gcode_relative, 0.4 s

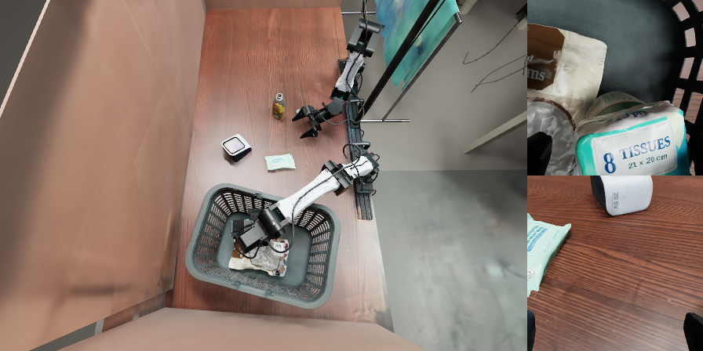R 266 47 60, 88 30 -37, 32 -95 0, 91. L 460 501 118, 31 -14 -94, 5 -98 17, 81. Camera 411 651 1072, 1 -35 -94, -100 0 -1

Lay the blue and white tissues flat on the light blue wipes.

T1 G91 G1 X0.0 Y0.0 Z0.0 A0.0 B0.0 C0.0 S89.7
T2 G91 G1 X-0.1 Y0.3 Z-0.4 A0.0 B0.0 C0.0 S80.0
